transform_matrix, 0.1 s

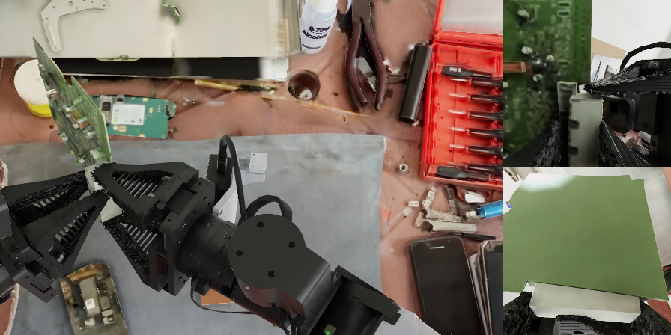R 302 132 206, 51 84 -22, -39 0 -92, 65. L 307 152 207, 60 -80 12, -77 -53 35, 25. Camera 129 60 872, 29 -8 -95, -2 -100 8
right matrix: 0.771 -0.387 0.506 0.302 -0.549 -0.003 0.836 0.132 -0.322 -0.922 -0.215 0.206; gripper: 0.065
left matrix: 0.213 -0.775 0.595 0.307 0.296 -0.530 -0.795 0.152 0.931 0.345 0.116 0.207; gripper: 0.025

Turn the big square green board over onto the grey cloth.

right matrix: 0.776 -0.388 0.498 0.301 -0.543 -0.007 0.840 0.132 -0.322 -0.922 -0.216 0.205; gripper: 0.024
left matrix: 0.213 -0.776 0.594 0.307 0.295 -0.529 -0.796 0.152 0.931 0.345 0.117 0.207; gripper: 0.050
